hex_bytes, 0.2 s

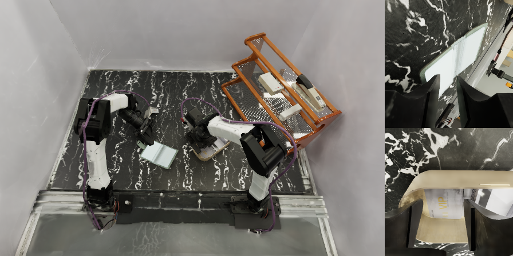R 57 907 429, -12 98 19, 78 -3 63, 58. L -188 904 458, 71 62 -33, 58 -78 -23, 22. Camera 931, 1 86 51, 100 -1 0

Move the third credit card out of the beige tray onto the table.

7F27F98488087FE8025BB800800800800800800C34
